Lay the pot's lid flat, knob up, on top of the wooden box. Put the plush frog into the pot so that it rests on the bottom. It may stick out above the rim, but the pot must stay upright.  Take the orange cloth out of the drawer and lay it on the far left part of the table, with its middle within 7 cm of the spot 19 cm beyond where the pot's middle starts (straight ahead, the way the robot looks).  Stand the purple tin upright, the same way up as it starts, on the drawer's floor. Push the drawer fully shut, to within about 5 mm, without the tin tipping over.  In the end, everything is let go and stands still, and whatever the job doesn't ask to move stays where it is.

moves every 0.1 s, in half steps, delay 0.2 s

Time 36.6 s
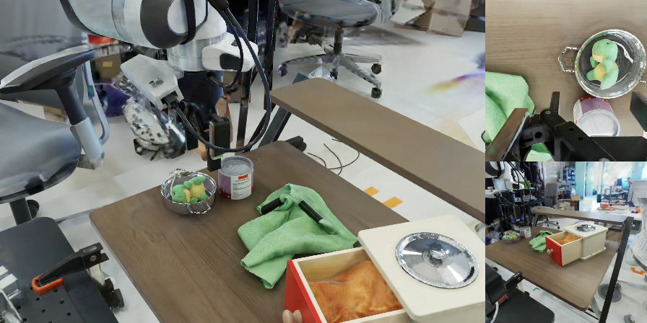C532 R489610422500600501449499586074e431473348

R658478265499530503500e540488415
R606482322497522503500e525490438
R601480299497524503500e522490431
R575480311498522505500e515490436
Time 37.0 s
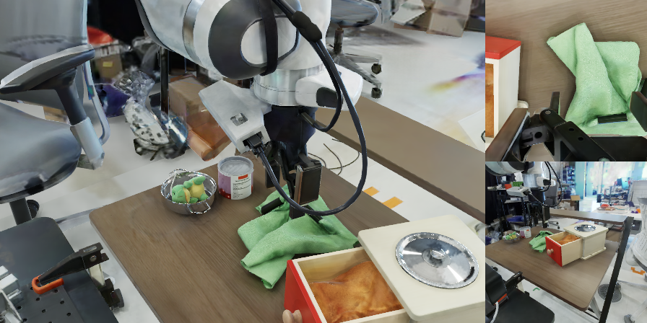C532 R519608389501600501463500593074e439472336

R552482344498518505500e509492447
R525486400498512505500e503494469
R501492459498506505500
R487494499498500505500
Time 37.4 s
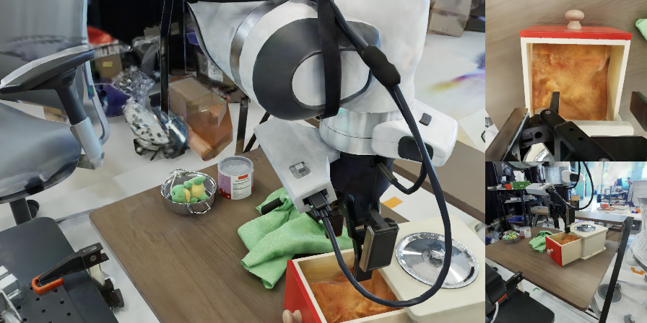C532 R534606360502600501474500597074e442471326

R485496510498498505500
R486496508498500505500
R489496504498500505500
R492496501
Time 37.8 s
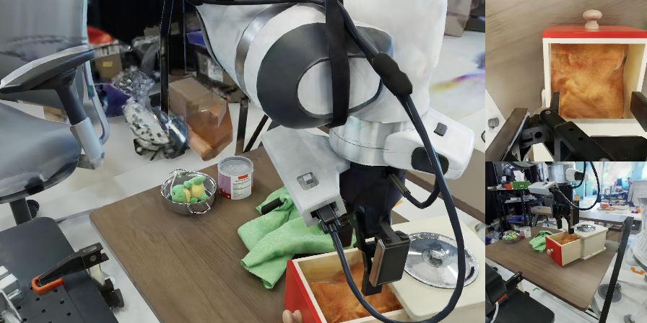C532 R534605357502600501475499597074e442471325

R497496499
hold
R503500497
R504500499
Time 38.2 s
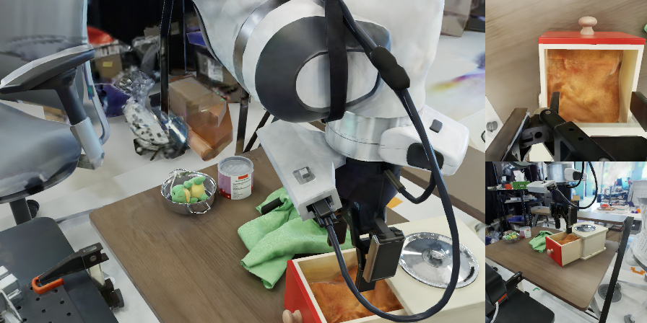C532 R533605358500600501475499597074e442470325

R504502500
R505502502
R505502502
R503502503
